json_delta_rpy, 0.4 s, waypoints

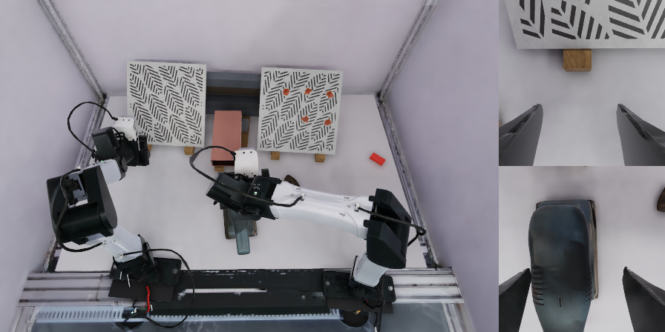R 202 33 157, 72 11 -68, 17 -99 1, 79. L 368 415 68, 81 0 -58, 1 -100 1, 64. Camera -173 -6 928, 51 4 -86, 8 -100 0

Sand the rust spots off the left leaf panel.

{"right": {"position": {"x": -0.4, "y": 11.7, "z": 0.0}, "rotation": {"roll": 0.2, "pitch": 0.0, "yaw": 0.4}, "grip": 1.00}, "left": {"position": {"x": 43.3, "y": 6.7, "z": -46.6}, "rotation": {"roll": 0.1, "pitch": 0.2, "yaw": 0.6}, "grip": 0.71}}
